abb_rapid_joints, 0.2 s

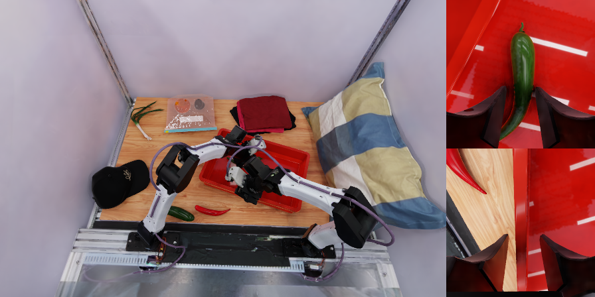R joints 48 83 50 -32 -12 -23, 191 -68 68, 13 44 -89, 96 -29 0, 45. L joints -39 127 91 -19 23 28, 370 -67 22, 15 -64 -76, -97 -25 2, 42. Camera -166 32 995, 53 1 -85, 3 -100 1
T_ROB_R: MoveAbsJ [47.6,83.4,50.5,-32.0,-11.5,-22.7], vmax, fine, tool0;
T_ROB_R: g_MoveTo 44.6;
T_ROB_L: MoveAbsJ [-39.4,127.0,90.8,-19.0,23.4,28.3], vmax, fine, tool0;
T_ROB_L: g_MoveTo 41.7;

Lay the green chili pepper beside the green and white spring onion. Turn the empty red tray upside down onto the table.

T_ROB_R: MoveAbsJ [47.9,84.7,50.6,-30.7,-11.4,-21.9], vmax, fine, tool0;
T_ROB_R: g_MoveTo 0.0;
T_ROB_L: MoveAbsJ [-40.0,127.7,91.0,-17.6,22.5,28.3], vmax, fine, tool0;
T_ROB_L: g_MoveTo 0.0;
